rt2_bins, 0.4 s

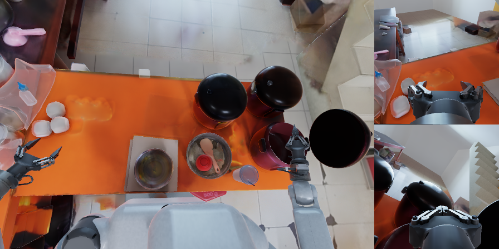R 388 -604 301, 97 -19 -18, -5 -83 56, 0. L 299 454 258, 77 -30 -56, -37 -93 -3, 89. Camera 154 25 1076, 28 -14 -95, -1 -99 15

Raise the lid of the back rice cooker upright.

0 175 166 96 197 125 80 255 128 128 128 128 128 128 0
